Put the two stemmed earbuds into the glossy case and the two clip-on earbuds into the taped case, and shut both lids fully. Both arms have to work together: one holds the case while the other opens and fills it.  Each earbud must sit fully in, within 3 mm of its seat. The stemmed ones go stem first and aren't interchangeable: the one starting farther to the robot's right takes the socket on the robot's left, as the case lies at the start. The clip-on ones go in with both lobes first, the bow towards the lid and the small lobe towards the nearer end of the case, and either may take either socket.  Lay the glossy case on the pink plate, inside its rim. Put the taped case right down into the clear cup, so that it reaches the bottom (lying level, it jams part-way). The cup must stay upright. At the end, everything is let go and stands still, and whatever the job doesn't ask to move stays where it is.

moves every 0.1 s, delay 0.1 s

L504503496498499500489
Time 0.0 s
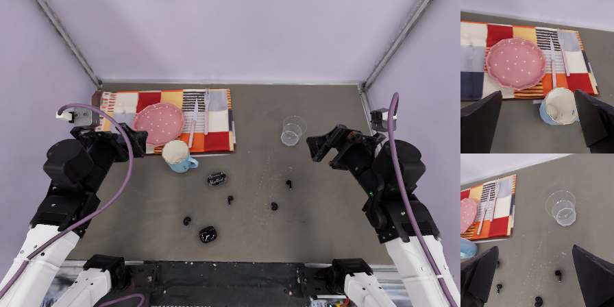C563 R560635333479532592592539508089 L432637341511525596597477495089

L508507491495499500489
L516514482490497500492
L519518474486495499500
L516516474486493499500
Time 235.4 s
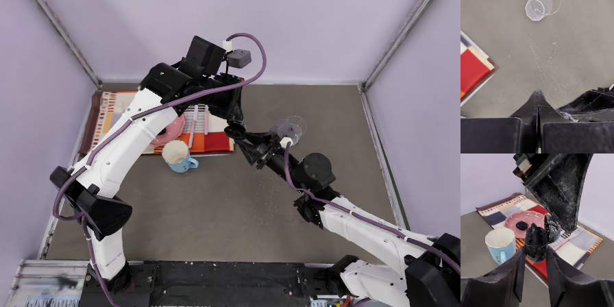C563 R505634336424486564565499576025 L508633351562570536573464442000

R502498502 L497484489504503499500
R502498502 L496486490503503499500
R502498502 L493487488503502499500
R502498502 L490487486503502500500
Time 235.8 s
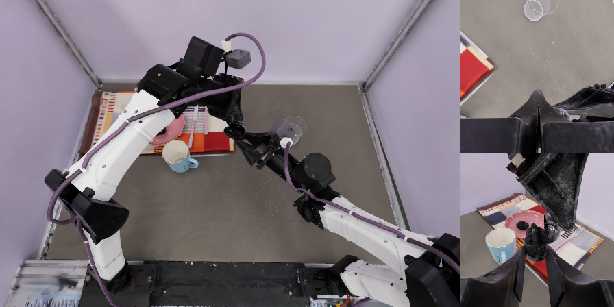C563 R505634336424486564564499576025 L508631349563569536573464441000

R502498502 L487485484502502500500
R502498501 L486484484502502500500
L486486486
L487489485501503501500
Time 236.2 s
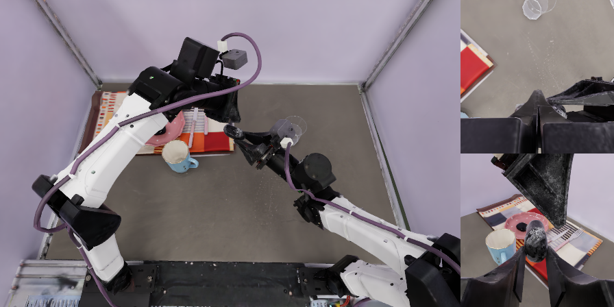C563 R505633336424485563564498576025 L506629346563568537573465441000

L487488487501503501500
L487486488
L481486484503501499500
L477484480505500497500
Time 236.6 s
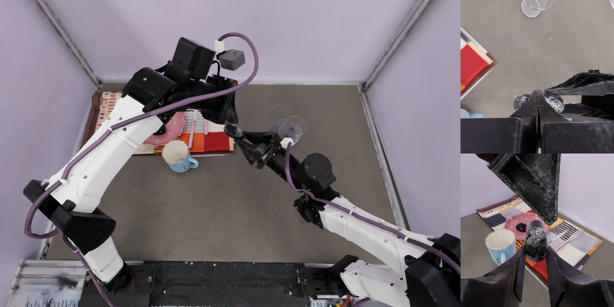C563 R505633336424484564565498576025 L504628344564568537572465440000

L478484482506499496500
L481483483507499495500
L488486489508499494500
L490493492507498494500
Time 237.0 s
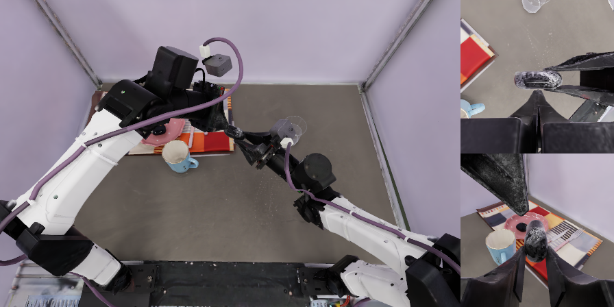C563 R505633336424485564565498576025 L498625338565564540572465440000

L491491495507498494500
L492487497508497494500
L494486499508497494500
L493487499507497495500
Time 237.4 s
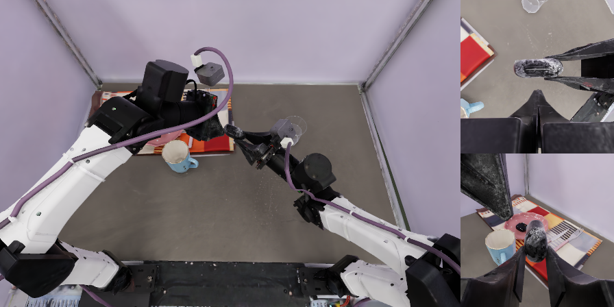C563 R505633336425485564565498576025 L496626335566561543571465439000

L493489499507497495500
L493490499506497496500
L493491500505497497500
L495490503504497498500
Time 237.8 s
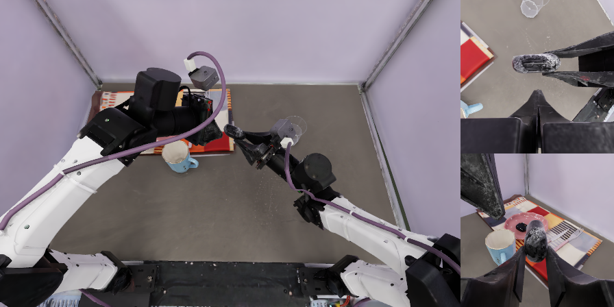C563 R505633336425485564565498576025 L494626333569556546570465438000

L496491504503498498500
L496494504502498499500
L496495503502498499500
L496495503502498499500
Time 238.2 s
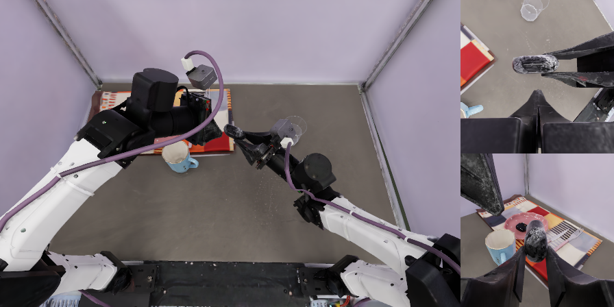C563 R505633336425485564565498576025 L494624334569555547570465438000

L496495502
L497496501
L498497501
hold
